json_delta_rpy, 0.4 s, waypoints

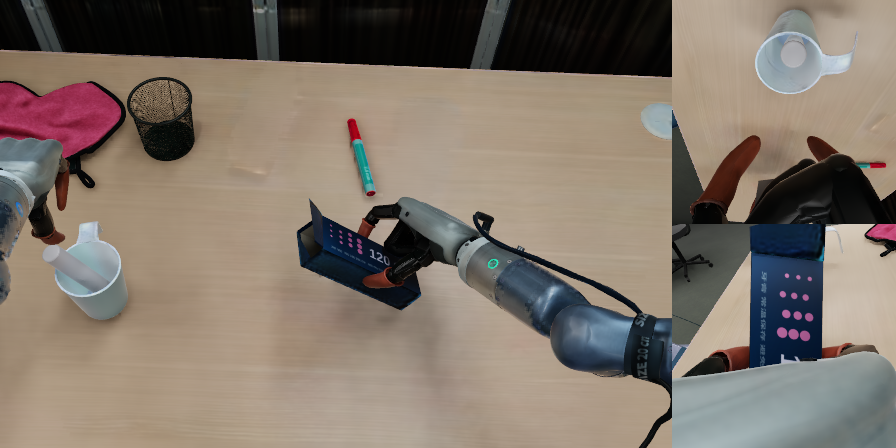R 418 -40 120, -24 87 -43, 97 17 -18, 52, tips -7 92 124, -17 135 144, -21 86 87, -36 86 75, -51 88 65. L 398 303 212, 2 -35 -94, 99 16 -3, 35, tips 26 90 117, 47 121 137, 40 78 83, 51 81 67, 66 79 55. Camera -1 -2 861, 54 0 -84, 4 -100 2

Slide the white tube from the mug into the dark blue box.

{"right": {"position": {"x": 1.9, "y": 0.5, "z": -1.4}, "rotation": {"roll": -1.6, "pitch": 0.6, "yaw": 1.3}, "grip": 0.49, "thumb": {"thumb_x": 0.0, "thumb_y": -0.1, "thumb_z": 0.2}, "index": {"index_x": 0.0, "index_y": 0.1, "index_z": 0.0}}, "left": {"position": {"x": -0.6, "y": 30.8, "z": -8.3}, "rotation": {"roll": 10.0, "pitch": 0.7, "yaw": 0.1}, "grip": 0.45, "thumb": {"thumb_x": 0.2, "thumb_y": -0.3, "thumb_z": 0.3}, "index": {"index_x": 0.1, "index_y": 1.3, "index_z": 0.2}}}
